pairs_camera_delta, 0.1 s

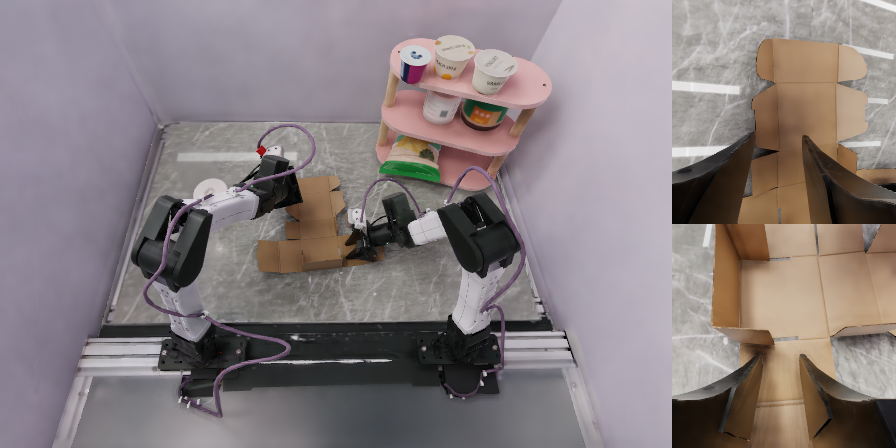R 34 70 1037, -91 25 34, -6 -87 49, 41. L -130 -80 1050, 14 -25 96, 96 -20 -20, 49. Camera 949, 3 -51 -86

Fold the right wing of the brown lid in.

R: position x=+5 y=+6 z=+6 rotation rx=-1.3 ry=+2.3 rz=-0.2 grip=-1 | L: position x=-5 y=-29 z=+27 rotation rx=+0.0 ry=-2.6 rz=+0.2 grip=+1
